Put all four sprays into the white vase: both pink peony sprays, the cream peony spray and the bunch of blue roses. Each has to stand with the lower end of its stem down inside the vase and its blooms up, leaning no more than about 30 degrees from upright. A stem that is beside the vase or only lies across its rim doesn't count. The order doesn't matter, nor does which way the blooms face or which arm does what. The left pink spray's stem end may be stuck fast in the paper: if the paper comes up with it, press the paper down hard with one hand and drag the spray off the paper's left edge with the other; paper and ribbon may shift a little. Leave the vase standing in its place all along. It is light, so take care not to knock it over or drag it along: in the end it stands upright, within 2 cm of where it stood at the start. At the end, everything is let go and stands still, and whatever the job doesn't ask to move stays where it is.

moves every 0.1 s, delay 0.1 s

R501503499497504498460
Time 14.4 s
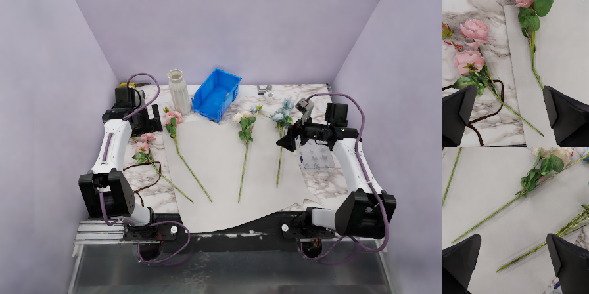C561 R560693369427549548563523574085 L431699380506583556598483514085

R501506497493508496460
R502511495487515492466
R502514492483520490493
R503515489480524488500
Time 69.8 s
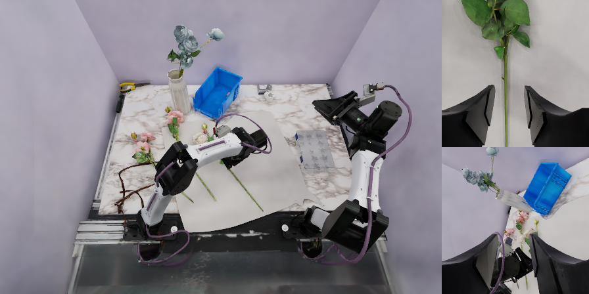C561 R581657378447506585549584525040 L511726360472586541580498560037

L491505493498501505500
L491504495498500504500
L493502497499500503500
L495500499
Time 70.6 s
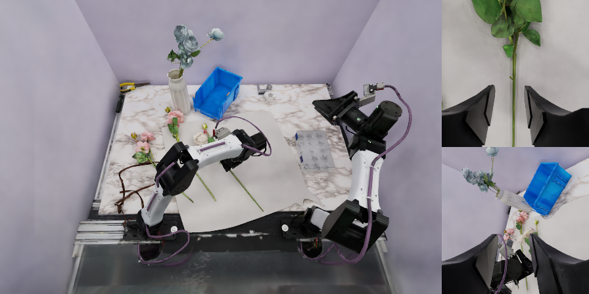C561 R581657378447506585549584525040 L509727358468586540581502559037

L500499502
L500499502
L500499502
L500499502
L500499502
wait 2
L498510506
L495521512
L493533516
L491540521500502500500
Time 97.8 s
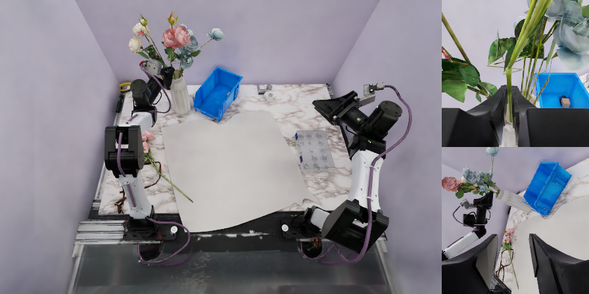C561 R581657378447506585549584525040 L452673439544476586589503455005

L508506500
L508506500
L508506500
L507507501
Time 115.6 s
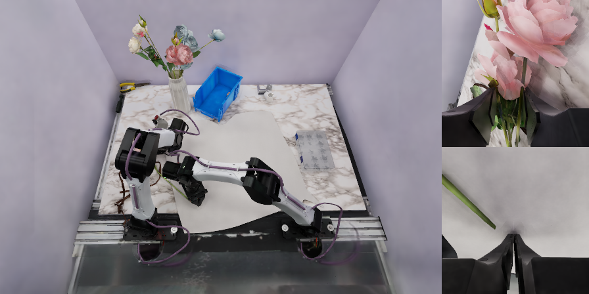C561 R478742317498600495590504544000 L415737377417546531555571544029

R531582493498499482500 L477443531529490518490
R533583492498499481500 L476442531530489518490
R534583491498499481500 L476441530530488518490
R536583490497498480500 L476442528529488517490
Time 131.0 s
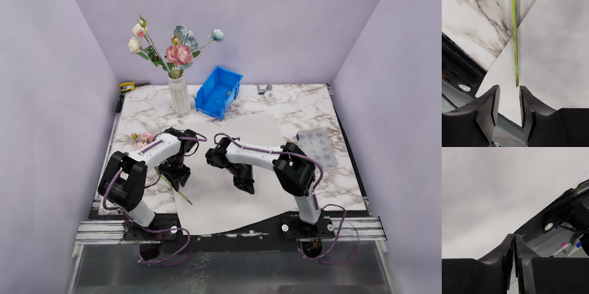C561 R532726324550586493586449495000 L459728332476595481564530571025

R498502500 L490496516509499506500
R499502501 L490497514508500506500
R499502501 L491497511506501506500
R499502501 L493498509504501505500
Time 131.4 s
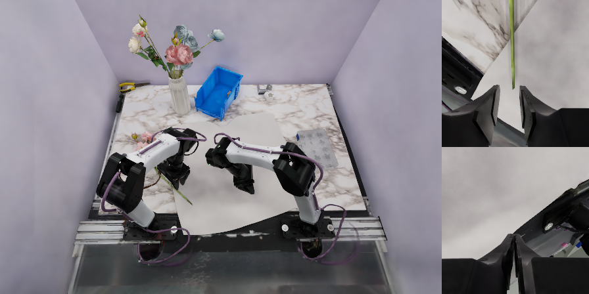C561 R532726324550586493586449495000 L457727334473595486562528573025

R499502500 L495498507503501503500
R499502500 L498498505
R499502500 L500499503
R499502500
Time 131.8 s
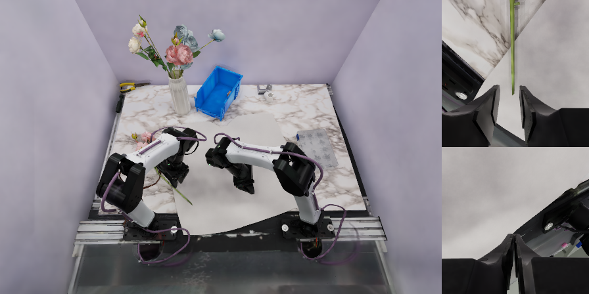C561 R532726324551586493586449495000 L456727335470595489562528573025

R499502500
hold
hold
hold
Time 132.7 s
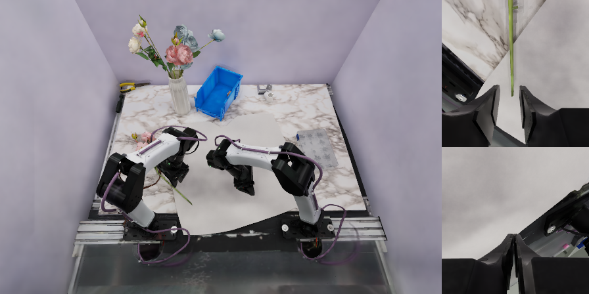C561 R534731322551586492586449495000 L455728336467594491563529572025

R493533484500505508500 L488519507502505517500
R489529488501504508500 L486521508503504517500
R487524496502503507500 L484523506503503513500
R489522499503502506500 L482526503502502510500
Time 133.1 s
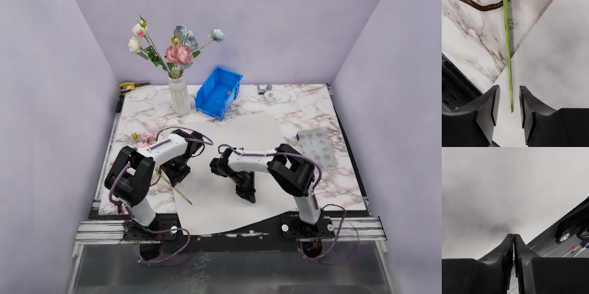C561 R534740318547588490588453492000 L454733339455589495562536570025

R492522501503502503500 L480528498500501507500
R496522501503501502500 L479529494499501506500
R496522501503501502500 L482522494498500505500
R496521501503501502500 L486515494498501504500
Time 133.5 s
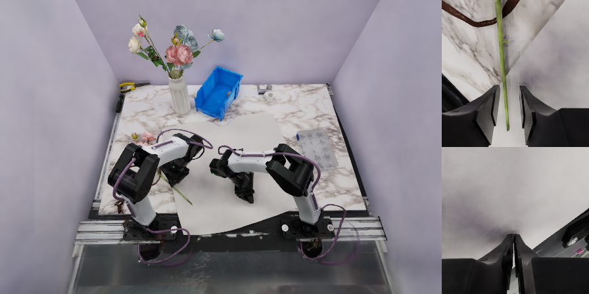C561 R533741319546588490588454491000 L450739340452588497561536571025

R497521500503501501500 L490509494497501504476
R497521500503501501500 L490509494497501504476
R497521500503501502500 L490509493497501504485
R497521500503501501500 L489508491496501504500
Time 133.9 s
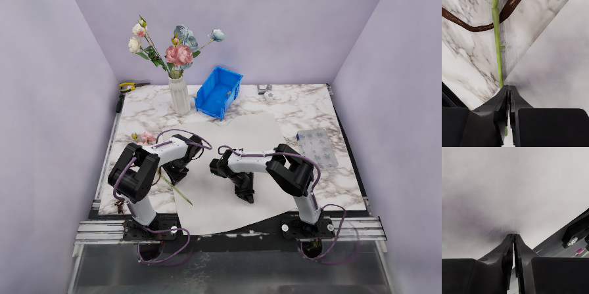C561 R533741319546588490588454491000 L450740341452588499561535571000

R497521500503501501500 L490506491496501504500
R497521500503501502500 L493505492497500503500
R497521500503501501500 L493505493497500503500
R497521500503501501500 L493505493497500503500
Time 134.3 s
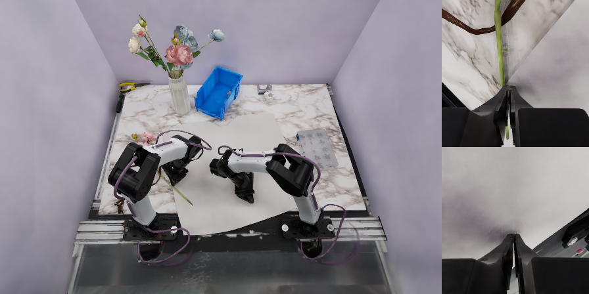C561 R533741319546588490588453491000 L449740340451587498562536570000

R497521500503501501500 L494505493497500502500
R497521501503501502500 L494505493497500502500
R497521500503501502500 L494505493497500502500
R497521500503501501500 L494505493497500502500
R496521500503501502500 L494504493497500502500
R496521501503501502500 L494505493497500502500
R496521501503501502500 L494504493497500502500
R497520501503501502500 L494504493497499502500
R496520501503501502500 L494498493500499500520
R496521501503501502500 L495491494503499497520
R496521501503501502500 L494486494505499494519
R496521501503501502500 L492485492505499493500
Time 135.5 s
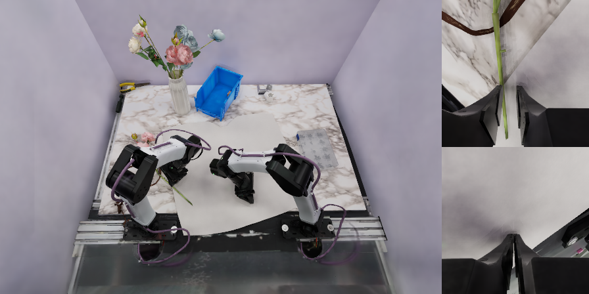C561 R533741318546588490588453491000 L448739339453588500562533571020

R496521501503501502500 L496486500507500490500
R496521501503501502500 L498490504509500488500
R496521501503501502500 L499496505509501488500
R496521501503501502500 L500499506509501487500
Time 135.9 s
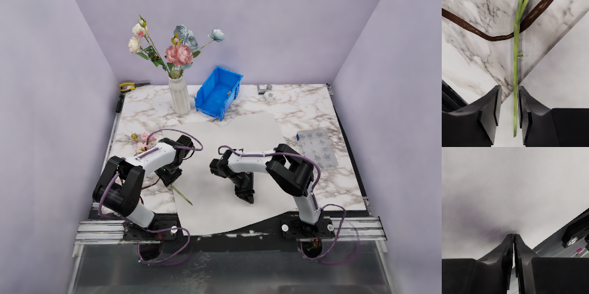C561 R533741318546588490588453491000 L444736339458591506562523575020

R496521501503501502500 L502499509510502486500
R496521501503501502500 L502499511511502486500
R496521501503501502500 L503503512510502487500
R496521501503501502500 L503508512509503488500
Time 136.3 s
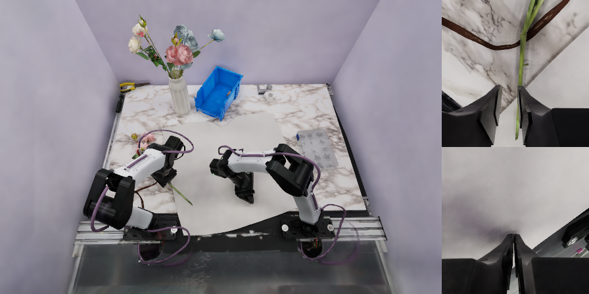C561 R533741318546588490588453491000 L441736340466593513563512577020

R496521501503501502500 L504513513506503491500
R496521501503501502500 L505516513505503493500
R496521501503501502500 L508511514505503493500
R496521501503501502500 L510506514505503494500
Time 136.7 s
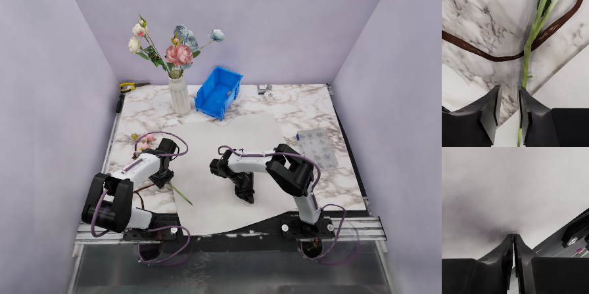C561 R533741318546588490588453491000 L439741339469594514564510577020

R496521501503501502500 L511501514506502494481
R496521501503501502500 L511501514506501494481
R496521501503501502500 L510501512505501495488
R496521501503501502500 L509501506502501495500
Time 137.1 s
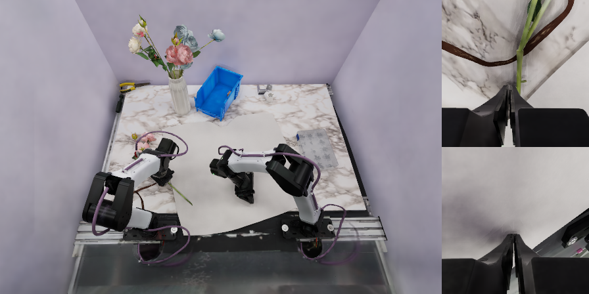C561 R533741318546588490588453491000 L440741342471594517565506576000

R496521501503501502500 L508501505502501496500
R496521501503501502500 L508501505502500496500
R496521501503501502500 L507501505502500496500
R496521501503501502500 L507501505502500496500
R496521501503501502500 L507501505502500496500
R496521501503501502500 L507501505502500496500
R496521501503501502500 L507501505502500496500
R496521501503501502500 L507501505502500496500
R496521501503501502500 L507501505502500496500
R496521501503501502500 L507501505502500496500
R496521501503501502500 L507501505502500496500
R496521501503501502500 L507501505502500496500
R496521501503501502500 L504495502502500496500
R496521501503501502500 L501489500502500496500
R496521501503501502500 L503485502502500496525
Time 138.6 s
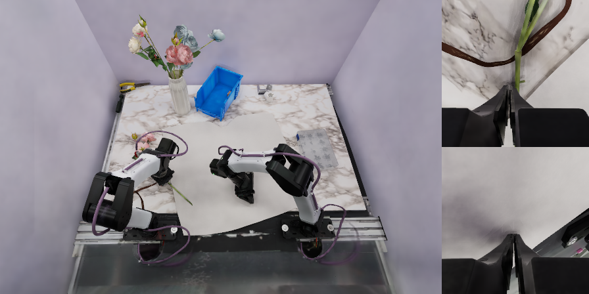C561 R533741318546588490588453491000 L440741342473595517565505576000

R496521501503501502500 L505481502501501498525
R496521501503501502500 L507484504501501499522
R494521502503501502500 L511485512503501498500
R494521502503501503500 L510487513504500497500
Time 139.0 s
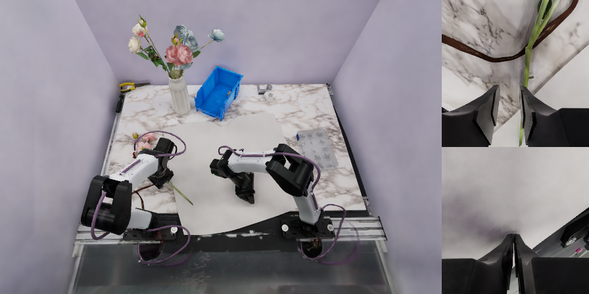C561 R534741318547588490588453491000 L440739340472595515565507576025

R494521502503501503500 L509489513504500497500
R494521502503501503500 L509494513505500497500
R494521502503501503500 L509498513505500497500
R494521502503501503500 L509502512504500497500
R494521502503501503500 L509505513505500497500
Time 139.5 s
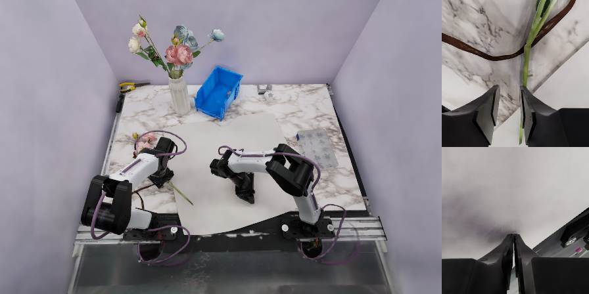C561 R534741318547588490588453491000 L440739340472595514565508575025

R494521502503501503500 L509506513505500497500
R494521502503501503500 L509506514506500497500
R494521502503501503500 L509502514507500497500
R494521502503501503500 L509501515507500497500
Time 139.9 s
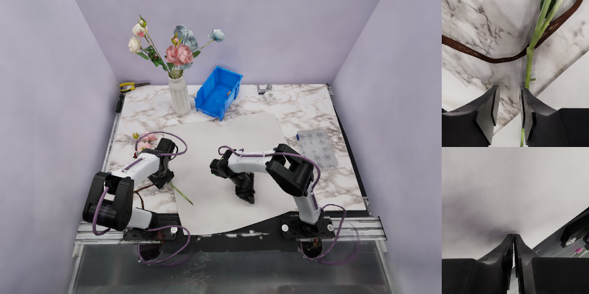C561 R534741318547588490588453491000 L440741340472595513565509575025

R494521502503501503500 L509501515507499497500
R494521502503501503500 L509501514507499497500
R494521502503501503500 L509501515507499497500
R494521502503501503500 L509501515507500497500
R494521502503501503500 L509501515507500497500
R494521502503501503500 L509501514507499497500
R494521502503501503500 L509501514507499497500
R494521502503501503500 L509501515507499497500
R494521502503501503500 L509501515507500497476
R494521502503501503500 L509501515507500497476
R494521502503501503500 L508500512505499497485
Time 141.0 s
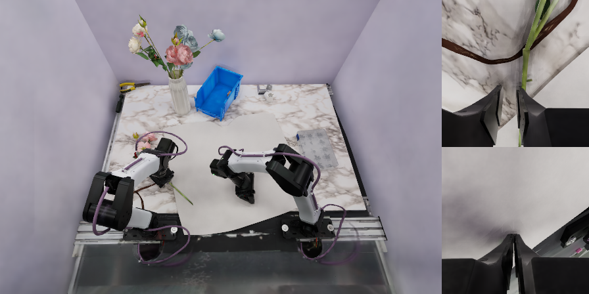C561 R534741318547588490588453491000 L441741342473595516565505575000

R494521502503501503500 L506500506503499498500
R494521502503501503500 L506500506503499498500
R494521502503501503500 L506500506503499498500
R494521502503501503500 L506500506503499498500
R494521502503501503500 L506500506503499498500
R494521502503501503500 L506500506503499498500
R494521502503501503500 L506500506503499498500
R494521502503501503500 L506500506503499498500
R494521502503501503500 L505500505503499498500
R494521502503501503500 L505500506503499498500
R494521502503501503500 L505500505503499498500
R494521502503501503500 L505500505503499498500
R494521502503501503500 L505500505503499498500
R494521502503501503500 L501495497500499499500
R494521502503501503500 L497489489498499499500
R494521502503501503500 L499483494500498499500
R494521502503501503500 L501477501503498498500
R494521502503501503500 L505480506503499499529
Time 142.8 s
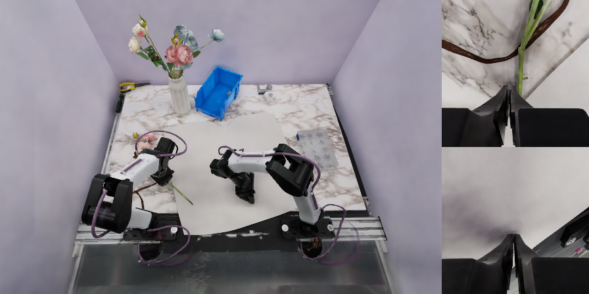C561 R534741318547588490588453491000 L441739341474595517565504575000

R494521502503501503500 L508483512503500499529
R494521502503501503500 L508487511502500499525
R493521502503501503500 L507491510
R493521502503501503500 L506492509503499499500
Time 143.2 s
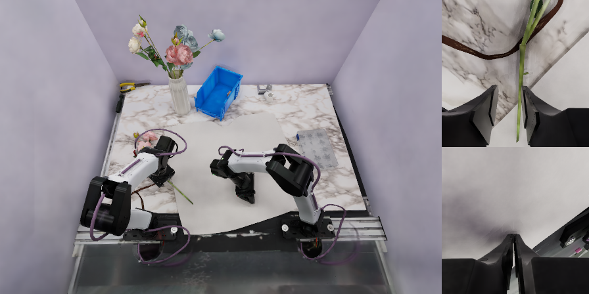C561 R534741318547588490587452491000 L441737342474595518565504576029

R493521502503501503500 L505492510503499498500
R493521502503501503500 L505494509503499498500
R493521502503501503500 L505496509503500499500
R493521502503501503500 L505498508
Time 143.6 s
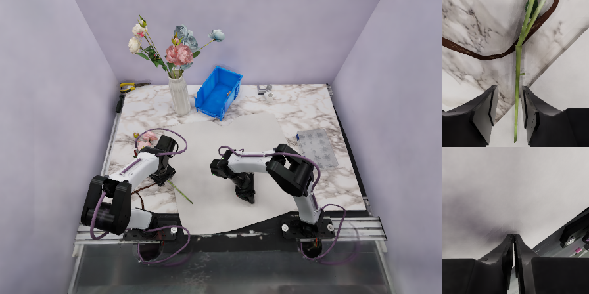C561 R534741318547588490587452491000 L442737343474595519565503576029

R493521502503501503500 L504499506
R493521502503501503500 L503501504
R493521502503501503500 L502502502
R493521502503501503500 L501503500
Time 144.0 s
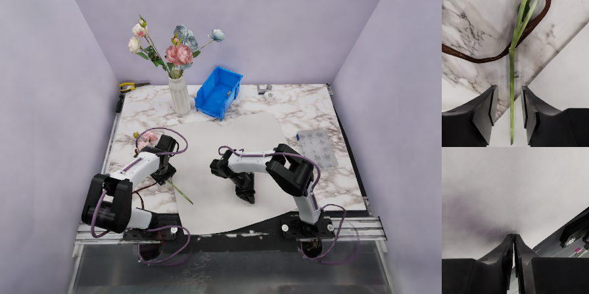C561 R534741318547588490587452491000 L442738345475595521565501576029

R493521502503501503500 L501504498
R493521502503501503500 L501504497498499500500
R493521502503501503500 L500504497
R493521502503501503500 L500503496
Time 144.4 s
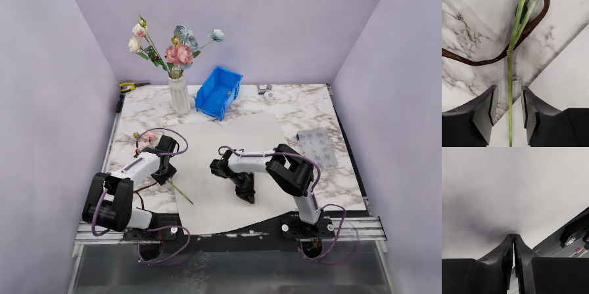C561 R534741318547588490587452491000 L442739345475595520565501576029

R493521502503501503500 L501502496
R493521502503501503500 L501501496
R493521502503501503500 L501501496
R493521502503501503500 L501500496
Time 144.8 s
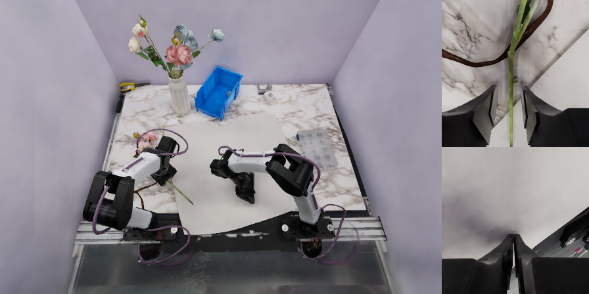C561 R534741318547588490587452491000 L442740344475595520565501576029

R493521502503501503500 L501500496
R493521502503501503500 L501499497
R492521502503501503500 L501499497
R493521502503501503500 L501499497
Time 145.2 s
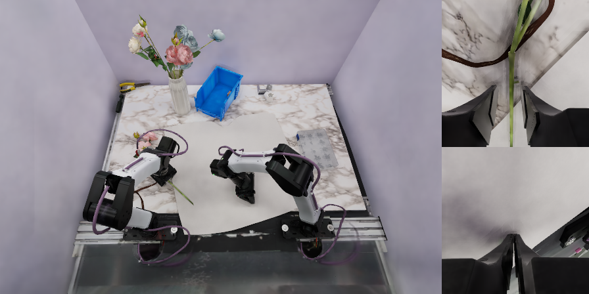C561 R534741318547588490587452492000 L442741344475595520565501576029

R493521502503501503500 L500499497
R493521502503501503500 L500499497
R492521502503501503500 L500499497
R492521502503501503500 L500499498
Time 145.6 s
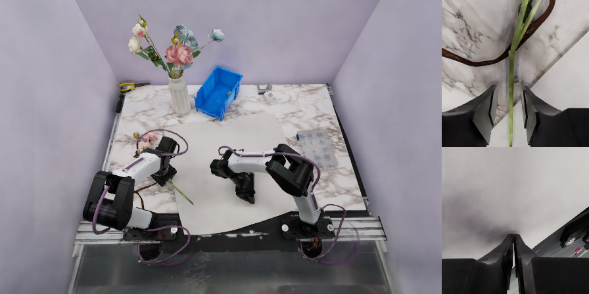C561 R534741318547588490587452492000 L442741344475595519565502576029

R492521502503501503500
R492521502503501503500
R492521502503501503500
R492521502503501503500
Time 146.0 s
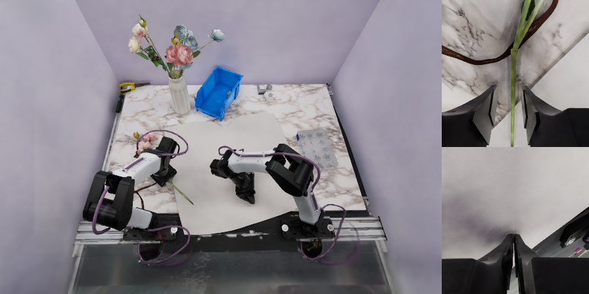C561 R534741318547588490587452492000 L442741343475595519565502576029

R492521502503501503500
R492521502503501503500
R492521502503501503500
R492521502503501503500 L501500502500500500471
R492521502503501503500 L502500503500500500471
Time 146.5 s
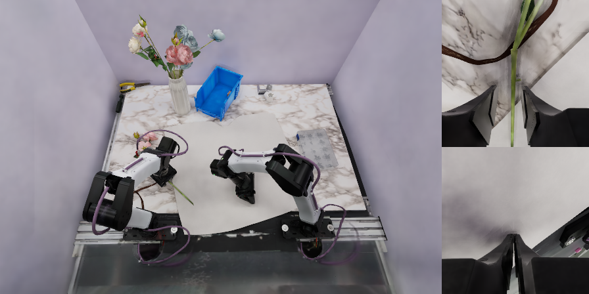C561 R534741318547588490587452492000 L442740343475595519565502576019

R492521502503501503500 L502500503500500500482
R492521503504501504500 L500499502
R492521503504501504500
R492521503504501504500 L499499502
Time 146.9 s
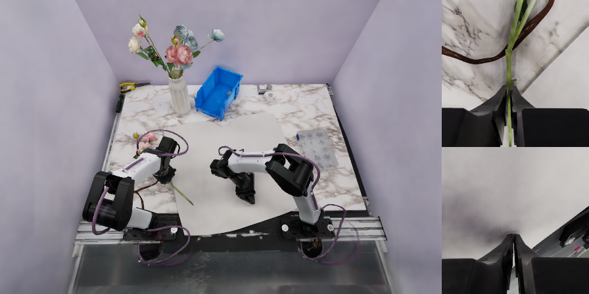C561 R534741318547587489587452492000 L443740344476595519565501576002

R492521503504501504500 L499500502
R492521503504501504500 L499499502
R492521503504501504500 L499499502
R492521503504501504500 L499499502
R492521503504501504500 L499499502
R492521503504501504500 L499499502
R492521503504501504500 L499499502
R492521503504501504500 L500499502
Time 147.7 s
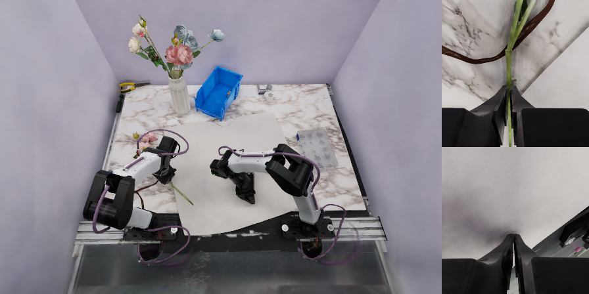C561 R534741318547587489587452492000 L443740344475595518565502576002

R492521503504501504500 L500499502
R492521503504501504500
R492521503504501504500 L500499502
R492521503504501504500 L500499502
R492521503504501504500 L500500502
R492521503504501504500 L500500502
R492521503504501504500 L500499502
R492521503504501504500
R492521503504501504500
R492521503504501504500
R492521503504501504500
R492521503504501504500
R492521503504501504500
R492521503504501504500
R492521503504501504500
R496523506504501503500 L495499502501500502499
R501525508505501503500 L491499503501499505499
R502528508505501502500 L485498503502499508499
R504532508505500501500 L480497504502498511499
R505535508506500500500 L473496504503498514499
R507538509506499499500 L466495505503497518499
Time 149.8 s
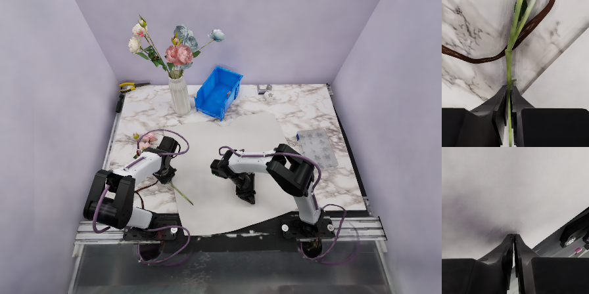C561 R535741318547588490588453491000 L443740343474595518565503576002

R508541510507499498500 L460493505503497522499
R510544510507499497500 L455492505504496524499
R510545510507499497500 L453492505504496525499
R513544510507499496500 L450491505504496527499
R515543509507498496500 L447490505504495529499
R516543509506498495500 L444489505504495530499
R517543509506498495500 L443488505504495531499
R520542508506498493500 L440487505505495532499
R522540507505498492500 L437486505505495534499
R524539506505497491500 L435486505505494535499
R524539506505497491500 L435486505505494535499
R524539506505497491500 L435486505505494535499
R524539506505497491500 L435486505505495535499
R524539506505497491500 L435486505505495535499
R524539506505497491500 L435486505505495535499
R524539506505497492500 L436486505505495535499
R524539506505497492500 L436486505505495535499
R523539507505497492500 L436486506505495535499
R523539507505497492500 L436486506505495535499
R523539507505497492500 L436486506505495535499
R523539507505498492500 L436486506505495535499
R522539507505498492500 L436486506505495535499
R522539507505498492500 L436486506505495535499
R522539507505498492500 L433486506505495536499
R522539507505498492500 L431485506505494536499
R522539507505497492500 L428485507505494537499
R522539507505498492500 L426485507505494537499
R522539507505498492500 L424485507505494537499
R522539507505498492500 L423485507505494537499
R521539507505497492500 L422485507505495537499
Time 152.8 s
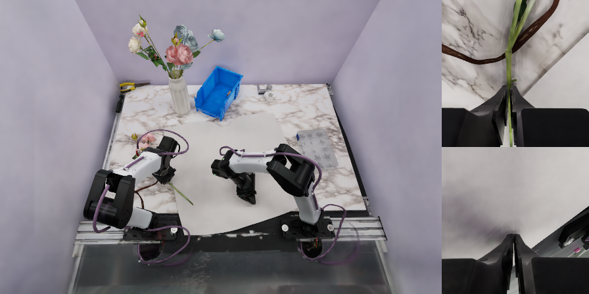C561 R535741318547588489587452492000 L442740343474595517564504576002

R522539507505497492500 L422484507505495537499
R522539506505497492500 L422484507505495537499
R522539506505497491500 L423484507505496537499
R523539506505497491500 L424484507505496537499
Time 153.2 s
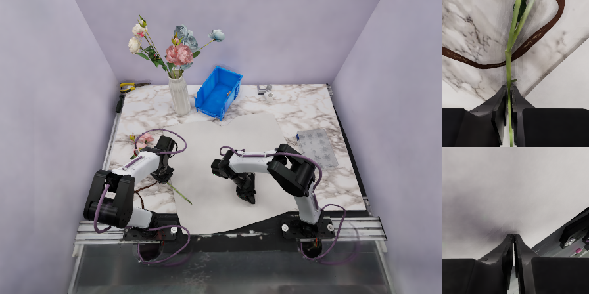C561 R535741318546588490588453491000 L440740344473595516563504577002

R524539506505497491500 L424484507505496537498
R527543505505497489500 L427484507505497536498
R522545509507498492500 L432484506505497534499
R520544509507498492500 L452487504503500524498
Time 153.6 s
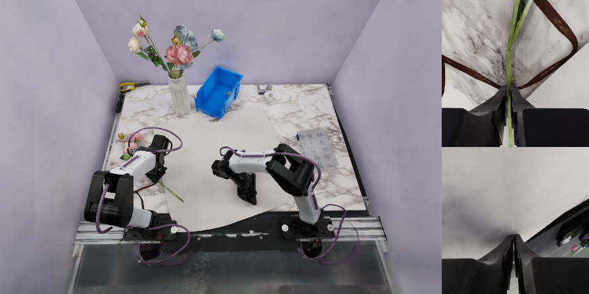C561 R537741317550586487586449493000 L430739345460590517560511579002

R516541511508498494500 L450487504504500524499
R515541511508498495500 L448486504504500525499
R514539512508498496500 L446486505504499526499
R514540512508498495500 L444485505504499527499
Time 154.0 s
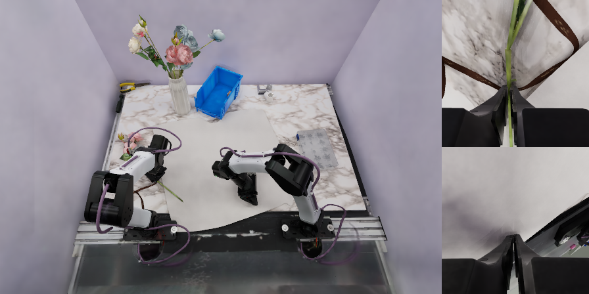C561 R537741316550586487586449493000 L430740345461591517560511579002

R514540512508497495500 L442484505504499528499
R514540512508497495500 L441484504504499529499
R514539512509498496500 L440483504503499529499
R514539512509498496500 L439483504504499530499
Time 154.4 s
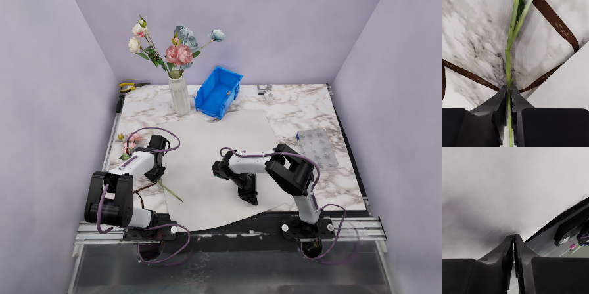C561 R537741316550585487586449493000 L429740345462591517560510579002

R514539512509498496500 L438482504503499531499
R514540512508498495500 L437482504503499532499
R514540512508498495500 L437481505503499532499
R514540512508498495500 L436481505503499533499
